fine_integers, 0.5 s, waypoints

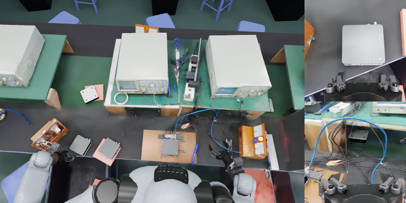R 301 -326 158, 80 22 -56, 27 -96 0, 90. L 196 591 47, 27 -9 -96, -35 -94 -1, 63. Camera 29 45 1307, 42 3 -91, 6 -100 0
30105,-32553,15807,-26443,-3629,-13973,8980,19605,59051,4745,30173,-5417,4461,6327

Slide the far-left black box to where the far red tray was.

30104,-32553,15807,-26443,-3629,-13973,8980,21133,58643,1745,30156,-5381,4450,6194
